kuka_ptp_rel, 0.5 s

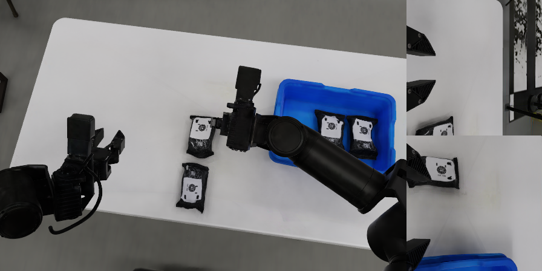R joints -65 -26 76 -91 -132 25 -79, 501 -35 148, 34 -1 -94, -2 -100 1, 83. L joints -24 87 -50 -142 101 10 56, 411 268 209, 70 1 -71, 1 -100 0, 36. Camera 145 2 1110, 31 5 -95, 14 -99 0

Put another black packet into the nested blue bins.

R: PTP_REL {A1 -1.01, A2 12.93, A3 3.84, A4 6.86, A5 0.42, A6 -6.57, A7 -2.22}
R: GRIP(83.7)
